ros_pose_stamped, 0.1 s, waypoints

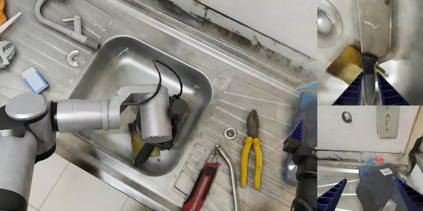R 533 -217 225, 95 15 -28, 15 -99 -4, 103. L 337 151 35, -1 0 -100, -9 -100 0, 31. Camera 185 45 1029, 25 14 -96, 49 -87 0
right_pose: {position: {x: 0.5332, y: -0.2166, z: 0.2253}, orientation: {x: -0.798, y: -0.048, z: -0.597, w: 0.060}}
right_gripper: {position: 0.1034}
left_pose: {position: {x: 0.3374, y: 0.1513, z: 0.0348}, orientation: {x: -0.999, y: 0.043, z: 0.004, w: 0.002}}
left_gripper: {position: 0.0305}

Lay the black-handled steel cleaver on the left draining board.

left_pose: {position: {x: 0.3488, y: 0.2364, z: 0.1364}, orientation: {x: -0.993, y: -0.119, z: -0.005, w: 0.007}}
left_gripper: {position: 0.0103}
